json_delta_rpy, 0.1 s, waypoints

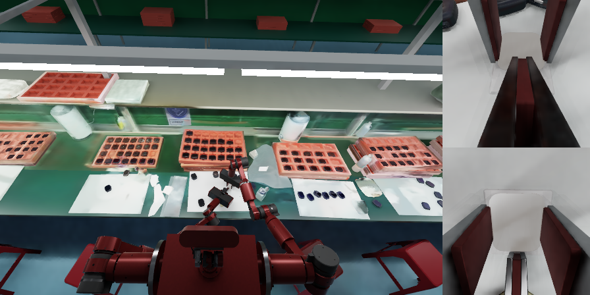R 555 -107 23, 1 0 -100, -53 -85 0, 32. L 525 -89 19, 74 -46 -50, -53 -85 0, 0. Camera -77 -17 1269, 62 -2 -78, 1 -100 2

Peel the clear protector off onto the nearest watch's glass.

{"right": {"position": {"x": 1.0, "y": -0.4, "z": 2.7}, "rotation": {"roll": 0.1, "pitch": 0.5, "yaw": -0.2}, "grip": 0.28}, "left": {"position": {"x": 0.1, "y": 0.0, "z": 0.1}, "rotation": {"roll": 0.1, "pitch": 0.1, "yaw": -0.5}}}
